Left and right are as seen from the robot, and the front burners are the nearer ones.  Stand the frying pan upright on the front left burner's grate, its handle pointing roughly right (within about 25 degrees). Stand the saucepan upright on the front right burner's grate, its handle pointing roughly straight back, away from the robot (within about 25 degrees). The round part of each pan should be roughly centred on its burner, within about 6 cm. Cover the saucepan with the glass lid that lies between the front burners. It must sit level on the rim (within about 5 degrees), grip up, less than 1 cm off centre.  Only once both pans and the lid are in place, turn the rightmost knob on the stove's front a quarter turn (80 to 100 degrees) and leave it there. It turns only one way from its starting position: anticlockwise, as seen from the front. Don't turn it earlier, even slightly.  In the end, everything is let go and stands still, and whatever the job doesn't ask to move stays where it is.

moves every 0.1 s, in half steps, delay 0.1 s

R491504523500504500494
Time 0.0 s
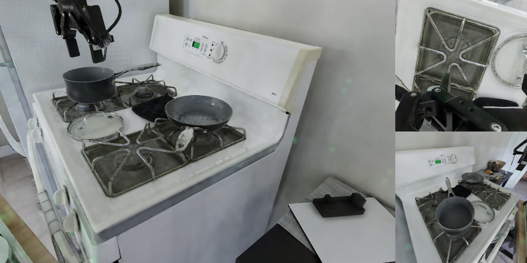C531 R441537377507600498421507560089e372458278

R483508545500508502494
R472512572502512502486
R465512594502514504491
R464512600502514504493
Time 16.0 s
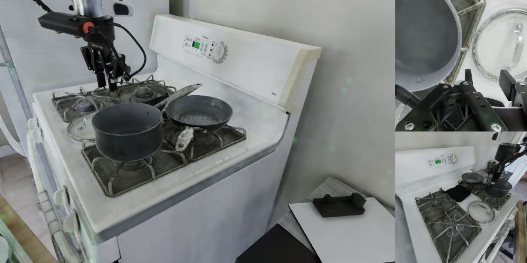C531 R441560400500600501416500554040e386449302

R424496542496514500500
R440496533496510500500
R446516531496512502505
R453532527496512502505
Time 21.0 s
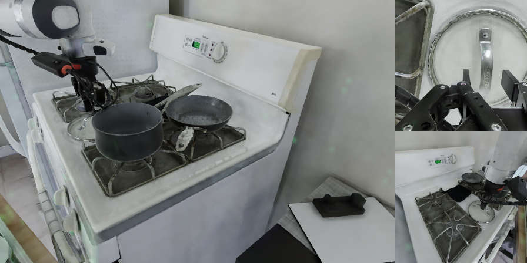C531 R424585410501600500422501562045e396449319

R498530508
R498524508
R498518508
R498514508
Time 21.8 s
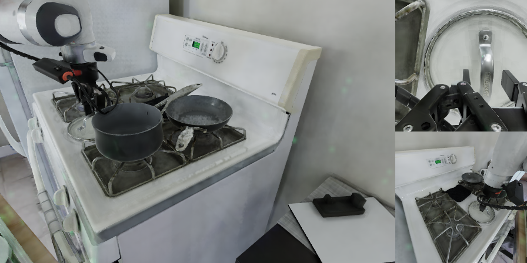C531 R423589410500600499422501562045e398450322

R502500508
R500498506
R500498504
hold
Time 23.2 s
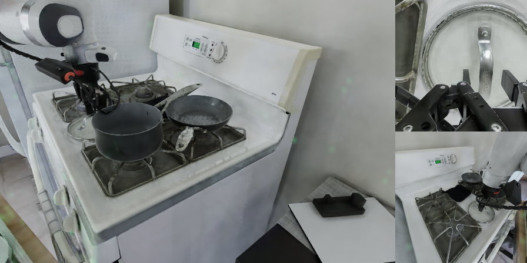C531 R423589411500600500422500562044e399450323

R500498496500500500460
R500498496500500500468
R500498496500500500478
R500498496500500500484
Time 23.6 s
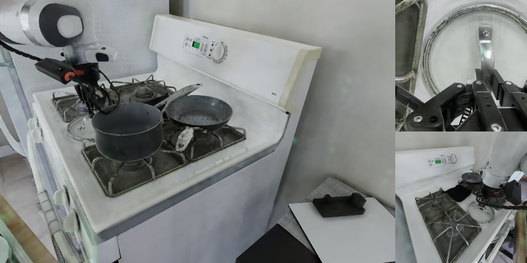C531 R423589411500600500422500562016e398450323

R500498496500500500484
R500498496500500500484
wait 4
R498474498
R498448498
R498406502
R494370506
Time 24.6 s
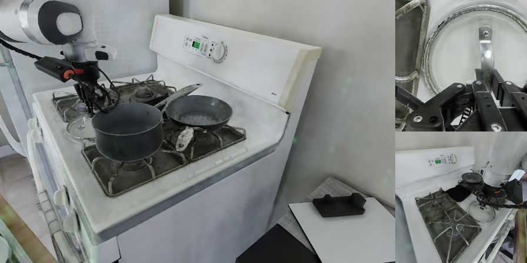C531 R424587410500600498422501563016e397450321

R495342514
R493330518506496502490
R499332510506496502490
R506338502506498502490
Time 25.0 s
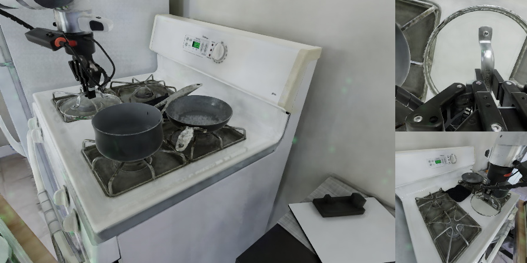C531 R424568410501600497423503563016e389449310

R527378484508498500490
R544414469508500500490
R554444461508500500490
R563470452508500500490
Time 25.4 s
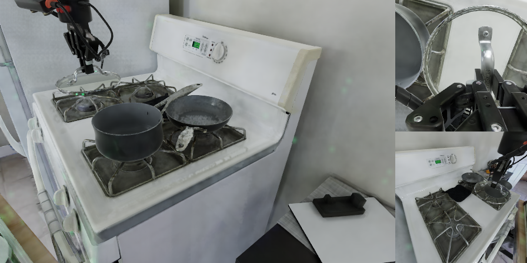C531 R428550406503600499423503564016e383450299

R571486448508500498490
R573496444508500496490
R577498442508500494490
R581496441510498491490
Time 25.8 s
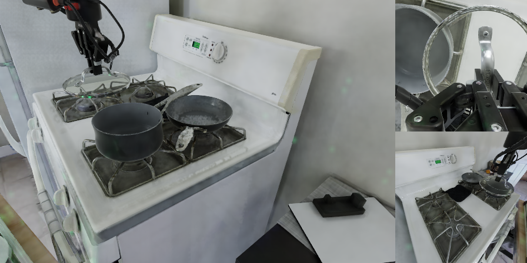C531 R437549397502600500425501566016e380451294

R583496445509498489490
R583494449511498487490
R578494455511498487490
R570494464509498487490
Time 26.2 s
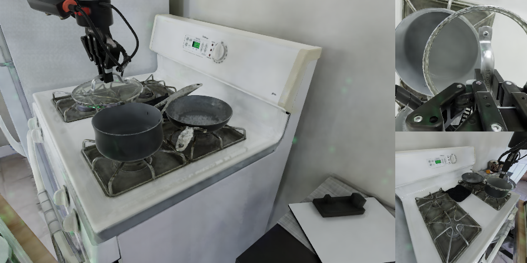C531 R447549386503600502426501567016e378452291

R561494472509498487490
R551494483509498487490
R545492489507498490490
R542492492507498490490
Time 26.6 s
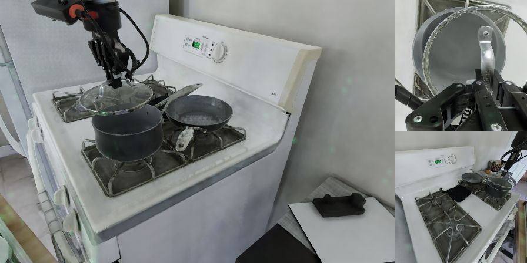C531 R454550380505600503427501568016e376453289

R540490496507496490490
R540490496507496490490
R538492498507496490490
R538492498505496490490
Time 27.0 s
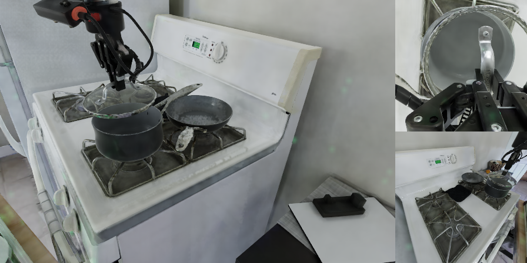C531 R456550378505600504427501568016e376453288

R538492498505496490490
R534490500506496492490
R530490504506496492490
R527490508506496492490
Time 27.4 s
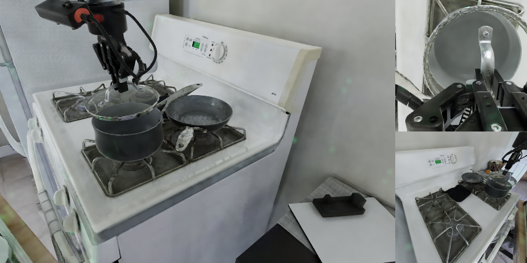C531 R458550376506600504427501568016e375454288

R525490509506496492490
R525490511505496490490
R525490511505496490490
R520492507506498492490
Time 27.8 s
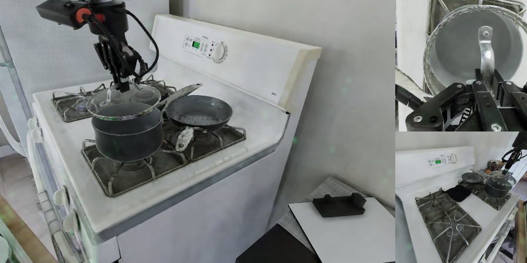C531 R459550377507600505427502568016e375454288

R512494503
R506496502
hold
hold
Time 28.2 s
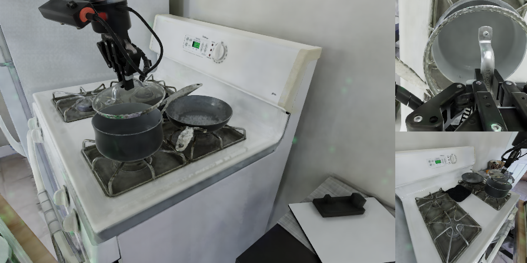C531 R461549377510599507426503567016e375454288

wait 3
R500514500
R500526498
R498534498
R498540498
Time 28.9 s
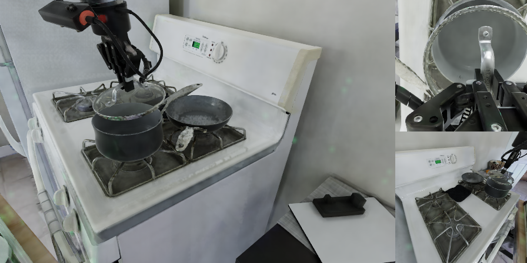C531 R461551377510599508426503567016e375454288

R496538498
R496536498
R492526498
R490518497
